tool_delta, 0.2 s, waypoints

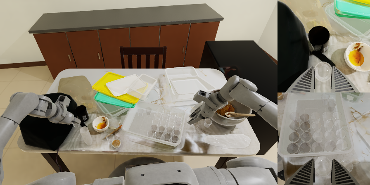R 279 802 627, -40 90 18, 41 0 91, 42. L -399 812 632, 7 90 44, 99 0 -16, 42. Camera 914, -2 68 73, 100 3 0

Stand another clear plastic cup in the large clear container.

R507501486500501501499 L506505491500500500499
